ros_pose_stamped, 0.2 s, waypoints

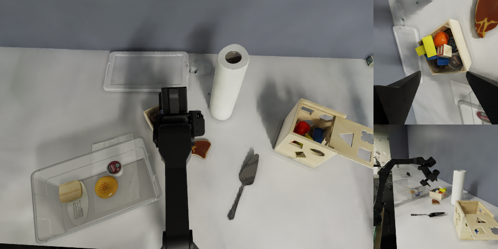R 470 69 146, 54 19 -82, -82 -6 -56, 75. Camera 148 -3 779, 45 2 -89, 4 -100 0
pose: {position: {x: 0.4699, y: 0.0687, z: 0.1463}, orientation: {x: -0.714, y: 0.631, z: -0.146, w: 0.265}}
gripper: {position: 0.0750}

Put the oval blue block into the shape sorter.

pose: {position: {x: 0.4814, y: 0.0812, z: 0.1183}, orientation: {x: -0.710, y: 0.635, z: -0.141, w: 0.270}}
gripper: {position: 0.0758}
